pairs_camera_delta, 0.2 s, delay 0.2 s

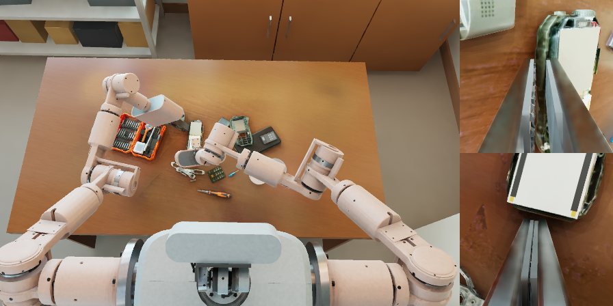R -130 9 1313, -24 -1 97, 96 -12 23, 0. L -167 -94 1347, 57 33 75, 82 -17 -55, 5. Camera 1246, 1 -37 -93

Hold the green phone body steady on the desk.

R: position x=+0 y=+0 z=+0 | L: position x=+2 y=+1 z=+4 rotation rx=-0.2 ry=+0.2 rz=-0.1 grip=-1
